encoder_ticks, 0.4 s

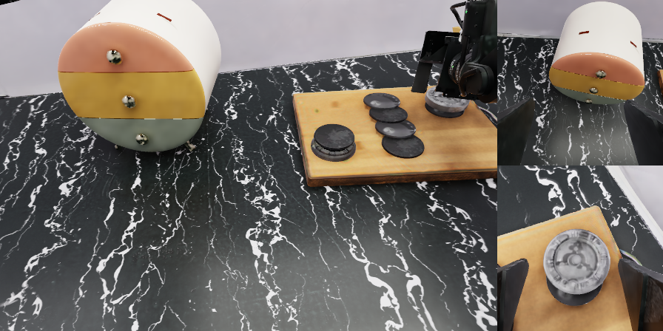R joints -7 112 55 33 18 8, 498 -406 76, 83 -40 -37, -43 -90 1, 89. L joints -19 57 63 -17 -15 -11, 331 230 343, 98 -6 -18, -3 -99 13, 89. Camera -49 4 433, 73 -3 -68, -10 -99 -6
1969,3318,2675,2419,2251,2136,89,1834,2702,2761,1859,1878,1928,89

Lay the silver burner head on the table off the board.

1959,3384,2696,2458,2238,2132,89,1834,2702,2761,1859,1878,1928,89
